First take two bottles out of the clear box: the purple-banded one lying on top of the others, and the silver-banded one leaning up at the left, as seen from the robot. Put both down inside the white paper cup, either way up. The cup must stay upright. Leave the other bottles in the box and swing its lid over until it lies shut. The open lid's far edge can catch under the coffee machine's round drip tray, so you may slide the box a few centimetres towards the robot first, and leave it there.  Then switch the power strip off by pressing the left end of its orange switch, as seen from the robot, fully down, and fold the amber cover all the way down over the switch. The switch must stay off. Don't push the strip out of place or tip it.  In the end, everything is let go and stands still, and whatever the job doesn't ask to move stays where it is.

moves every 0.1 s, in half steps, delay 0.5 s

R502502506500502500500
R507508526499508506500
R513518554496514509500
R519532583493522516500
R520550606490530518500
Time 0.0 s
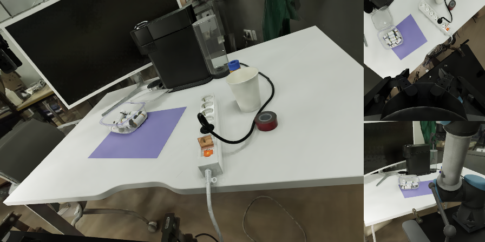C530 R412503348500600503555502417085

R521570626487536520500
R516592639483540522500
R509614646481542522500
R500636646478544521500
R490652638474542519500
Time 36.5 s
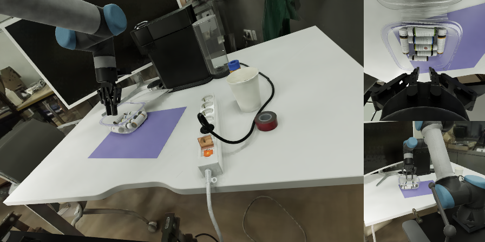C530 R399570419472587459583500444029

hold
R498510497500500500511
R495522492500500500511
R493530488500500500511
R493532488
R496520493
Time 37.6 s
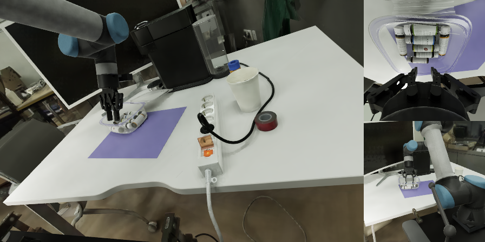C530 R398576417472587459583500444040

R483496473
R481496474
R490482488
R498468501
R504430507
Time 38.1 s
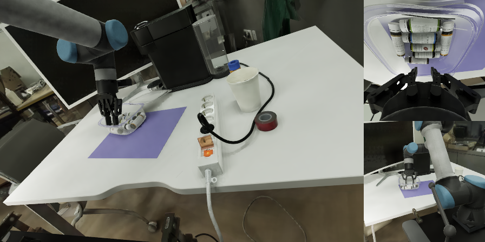C530 R396578413472586458583500444040

R502404503
R519382512516504507500
R534378521530508514500
R559382534541510519500
R568390537541510519500
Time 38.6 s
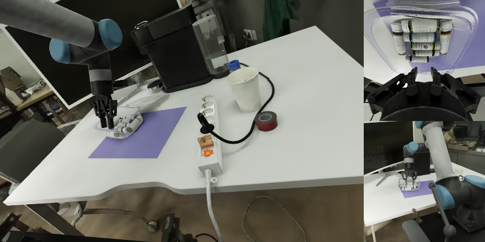C530 R393575410472586458583500444040

R549434526526506512500
R521468511512502504500
R501494502
R503494501
R501494502
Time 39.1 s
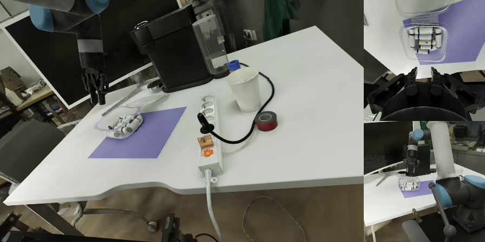C530 R400551414462589475579517442040

R501494502
R501496502
hold
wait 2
R508508509503502505500
R530534528514504515500
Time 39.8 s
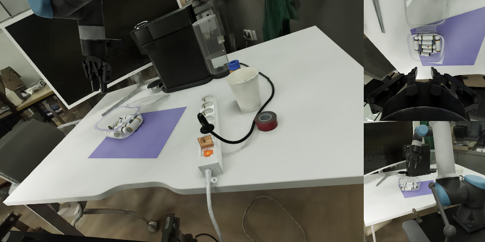C530 R404545416459590483578525442040

R557566554530508526500
R589592569546512532500
R610602573556514536500
R625598563561514533500
R621584546561514525500
R604564526551514517500
R567542512532510510500
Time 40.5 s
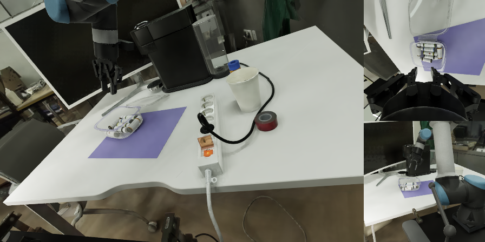C530 R411551423450586496572540444040

R530524502513504506500
R505512497
R498510497
R498508497
R498508497
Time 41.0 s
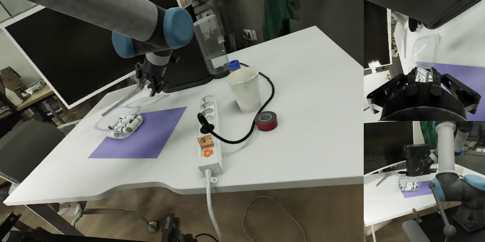C530 R437568435436567538556575464040

R498506497
R499504498
hold
hold
hold
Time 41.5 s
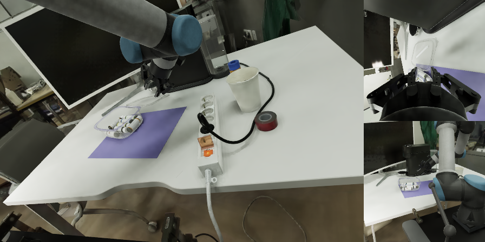C530 R439570435435564541554577466040

hold
R497512502
R492524503
R489532505
R487532506
R489524505
R489524505500502500500
R487526506
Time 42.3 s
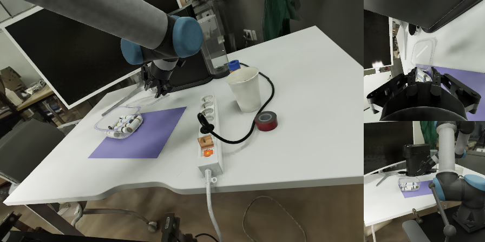C530 R439572435435564541554577466040

R485532507
R485532507
R489524505
R482514509
R475504513
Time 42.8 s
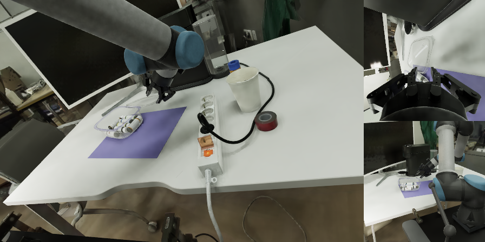C530 R437578436435564541554577465040

R468500518
R472500515
R486494516512490493500
R499488517521480484500
R506480517528472480500
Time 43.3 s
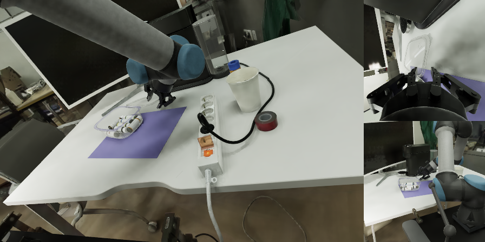C530 R435583437435564541554577465040

R506476517528470480500
R506470513530470481500
R506466513530470481500
R504462510530472481500
R504462510530472481500
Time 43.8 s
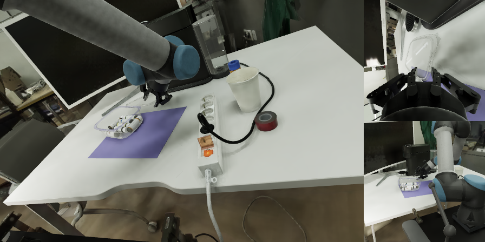C530 R432582441436564542560576476040

R500460504530472481500
R499458503530470481500
R497456499528470480500
R496456498529472479500
R494456494529472479500
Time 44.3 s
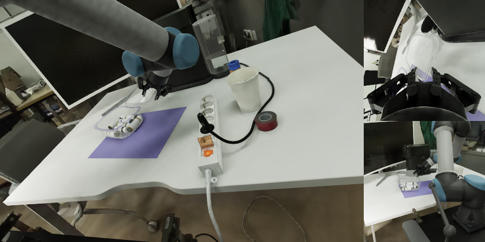C530 R433576443435564541573568508040

R492456491530472481500
R491458486529470482500
R488460481529470482500
R486464478530470481500
R483466477530472481500
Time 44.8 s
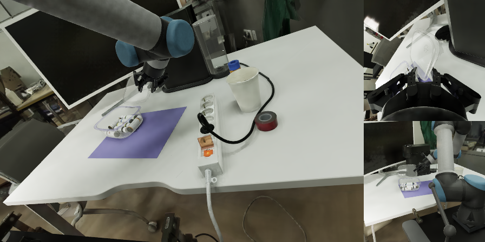C530 R432569443436564541576552539040

R484468475530472481500
R483468473529472479500
R482474471526474481500
R483480473524478482500
R486484478520482487500
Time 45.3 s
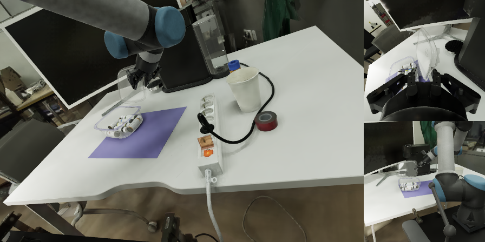C530 R430561439435564541570529566040

R486486478520482487500
R485488476520480487500
R485490476520480487500
R485490476520480487500
R485492476519482486500
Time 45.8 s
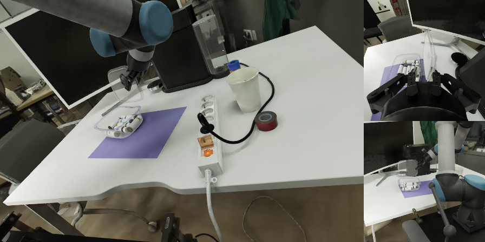C530 R426557433436564541557505582040

R485494476519482486500
R487498475519482486500
R486500474520480487500
R484500475520480487500
R485502476520480487500
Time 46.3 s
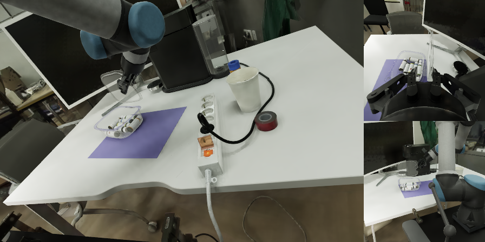C530 R422555427435564541544487589040

R485504476520482487500
R486506478520482487500
R486508478520482487500
R487510480521480484500
R489510479519482486500
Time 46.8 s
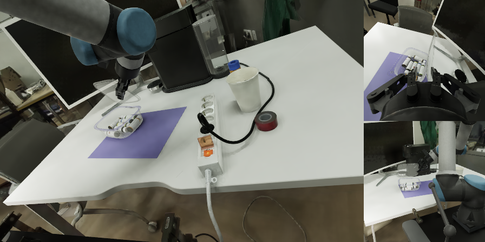C530 R418556422435564541528470591040

R488512481519480486500
R487514480520480487500
R488516481520480487500
R488518481520482487500
R490520485520482487500
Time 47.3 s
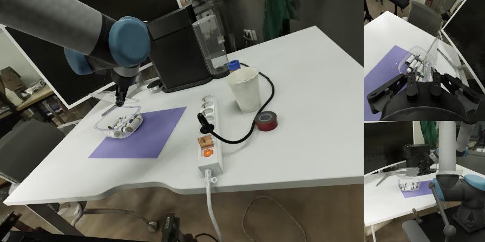C530 R415559416435564541511454588040

R490522485520482487500
R493524485520480487500
R490524485519480486500
R491526486519480486500
R505516485511488491500
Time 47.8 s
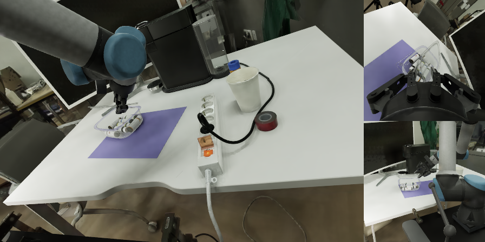C530 R412563412435564541493441580040

R518508484505496497500
R529500482
R529498482
R525496484
R530472481
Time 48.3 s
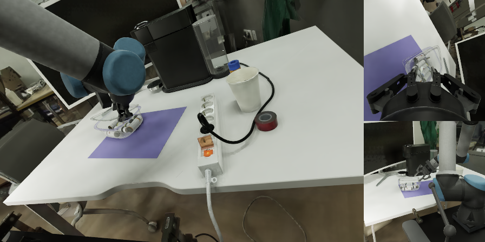C530 R410569409436564541475431568040

R540448477
R546412468496510486500
R543392463490520476500
R524422475491518478500
R511464491496506490500
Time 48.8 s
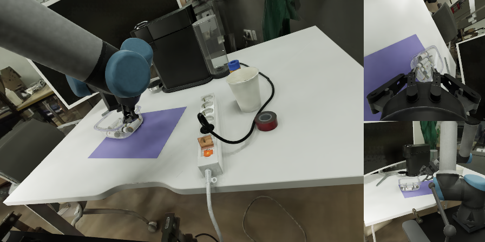C530 R416569404435564542475431567040

hold
hold
hold
hold
R507504496499502498500
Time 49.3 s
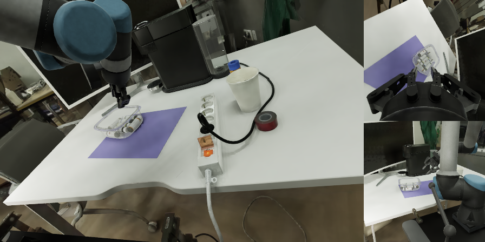C530 R423553398446572543474437573040

R522518486496504490500
R544538468491510482500
R566556451486514471500
R586566434482522464500
R602568419481526458500
R613566402478534455500
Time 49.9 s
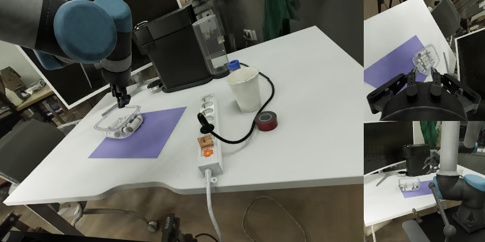C530 R424553398447573543473437573040

R620556391476538451500
R621540381475544449500
R614524374478546450500
R603508371482546452500
R588496373484546456500
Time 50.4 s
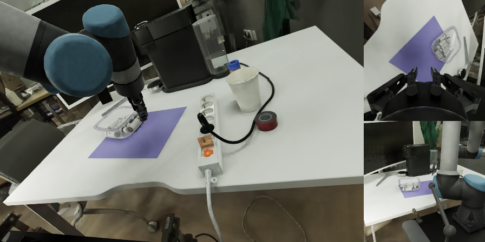C530 R442567384474588539471454584040

R573486383484542460500
R552480399489536467500
R535480421491528475500
R518486451495518484500
R508494479498508494500
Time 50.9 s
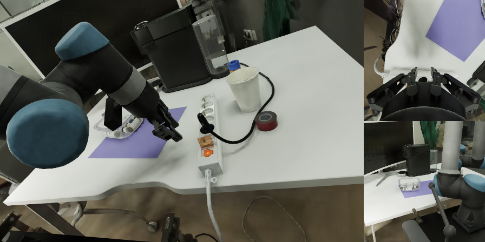C530 R468573356522595523490479597040

R501500494
hold
hold
hold
R504506502500500500460
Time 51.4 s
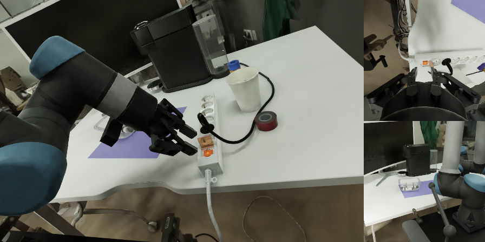C530 R478570338546588508510486599040

R508512505500500500460
R509514506500500500460
R509512506499500498475
R509512506499500498490
R508512505
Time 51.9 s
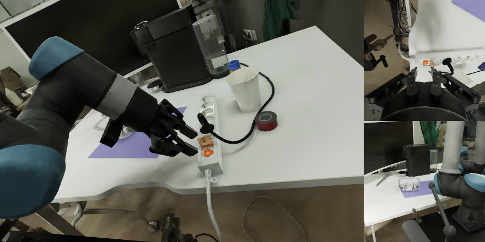C530 R478570337546588508510486598040

R506510506
R506508506
R506508506
R505504504
R502504503
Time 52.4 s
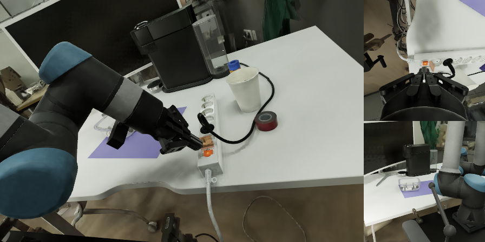C530 R480573338547588508510486599001

R502504503
R502506503
R502506503
R502506503
R502506503
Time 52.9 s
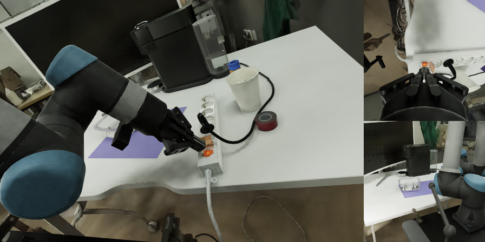C530 R481575339547588508510486599001

R503506505
R503506505
R502504503
R502504503
R502504503
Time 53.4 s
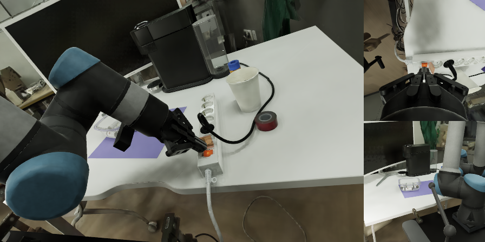C530 R481576339547588508510486599001

R502506503
R502506503
R502506503
R501502502
hold
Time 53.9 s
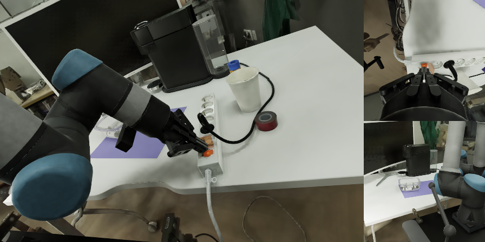C530 R481577340547588508510486599001

hold
hold
hold
R501502502
R501504502
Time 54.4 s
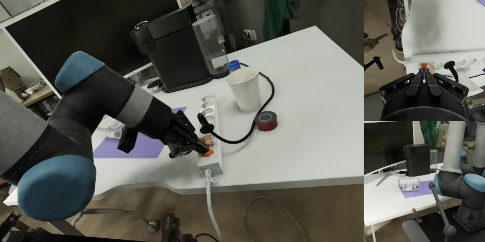C530 R482578340547588508510486599001

R500506500
R500506500
R500504500
R500504500
hold
R500504500
R500504500
R500504500
R500504500
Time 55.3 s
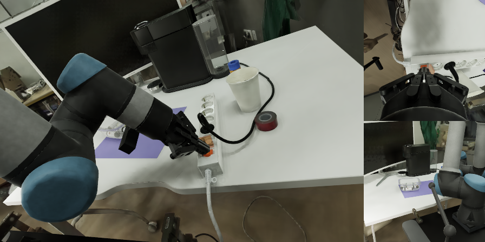C530 R482579340547588508510486599001

R500500500
hold
R499498498
hold
R497486499
